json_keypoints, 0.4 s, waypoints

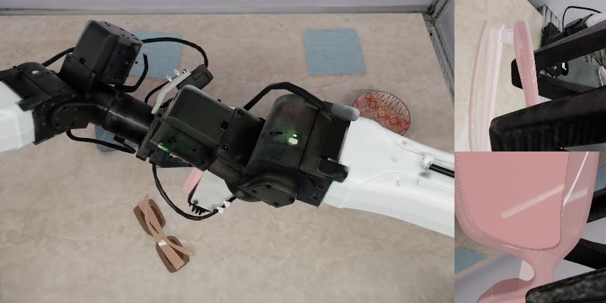R 269 -25 238, 67 9 -73, 30 88 38, 43. L 240 12 219, -28 -86 -42, -67 -13 73, 39. Camera 1 -11 701, 45 -2 -89, -2 -100 1
{"right": {"points": [187.7, -36.1, 326.2, 259.3, -52.7, 226.3, 277.9, 2.5, 250.3]}, "left": {"points": [274.2, 115.5, 268.7, 220.5, 8.0, 240.0, 260.2, 15.7, 197.3]}}

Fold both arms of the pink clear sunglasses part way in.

{"right": {"points": [187.9, -36.2, 326.4, 260.0, -50.5, 227.2, 277.1, 0.3, 249.3]}, "left": {"points": [281.8, 115.8, 264.1, 227.8, 8.2, 236.2, 267.6, 15.3, 193.7]}}
